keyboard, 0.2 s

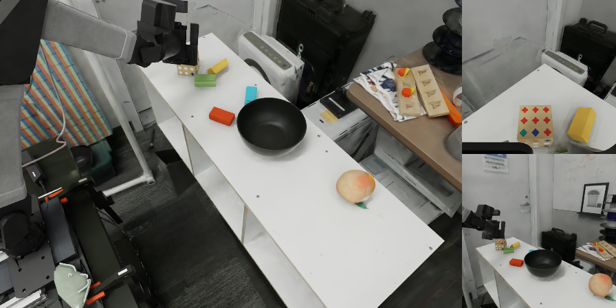R -139 507 674, 17 47 86, 98 0 -20, 74. Camera 897, 0 83 56, 100 0 0

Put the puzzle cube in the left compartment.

-
